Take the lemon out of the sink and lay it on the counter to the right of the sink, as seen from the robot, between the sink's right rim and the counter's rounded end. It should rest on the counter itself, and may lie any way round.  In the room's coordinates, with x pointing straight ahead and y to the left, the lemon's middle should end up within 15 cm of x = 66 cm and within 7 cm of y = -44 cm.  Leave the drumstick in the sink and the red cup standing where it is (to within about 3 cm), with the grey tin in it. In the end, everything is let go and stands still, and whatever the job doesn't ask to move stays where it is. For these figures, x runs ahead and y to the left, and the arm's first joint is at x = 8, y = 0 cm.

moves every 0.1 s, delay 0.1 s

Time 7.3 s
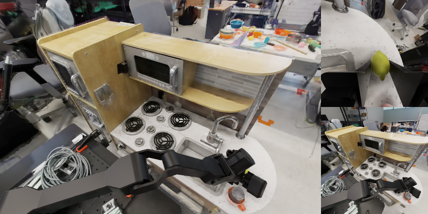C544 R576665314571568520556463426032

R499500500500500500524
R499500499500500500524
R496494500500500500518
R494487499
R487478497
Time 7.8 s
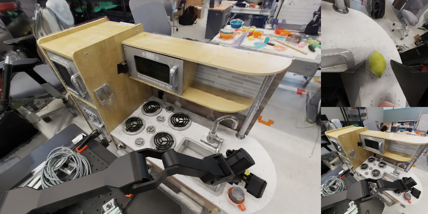C544 R575664314571568520556463426056

R484469495
R480464494
R479460494
R484469495
R489479496
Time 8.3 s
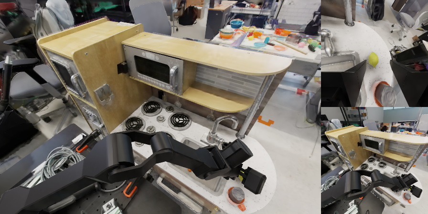C544 R567647312571568520556463426055

R494491497
R497497499
hold
hold
hold
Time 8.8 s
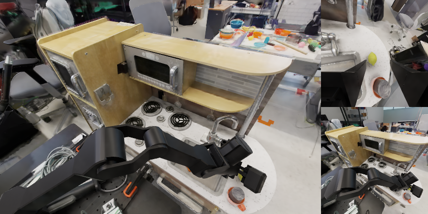C544 R565643312571568520556463426055

hold
hold
hold
hold
hold
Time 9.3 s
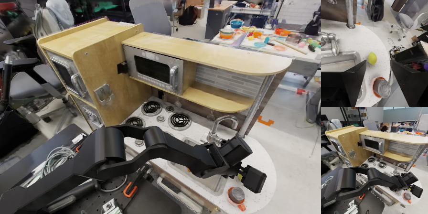C544 R565643311571568520556463426055

hold
hold
hold
hold
hold
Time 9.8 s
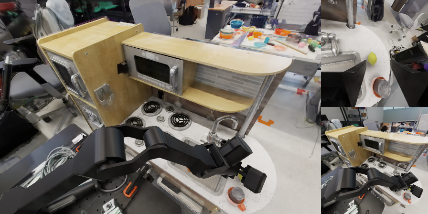C544 R565643311571568520556463426055

done
